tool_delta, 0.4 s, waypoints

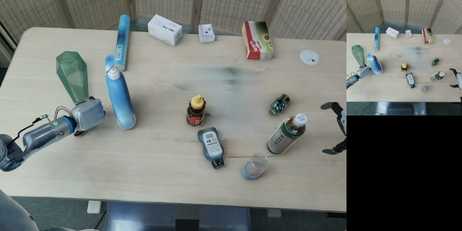R 403 653 298, -60 74 30, 1 -37 93, 102, tips -50 64 131, -57 155 130, -60 81 85, -71 68 75, -75 71 47. L -297 808 426, -43 78 45, 85 19 49, 57, tips -10 84 127, 3 134 140, 8 93 80, 28 73 79, 50 83 86. Camera 848, 0 89 46, 100 0 0

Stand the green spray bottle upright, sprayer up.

Rt500500500 L496504511500500500508t500500500i500500500
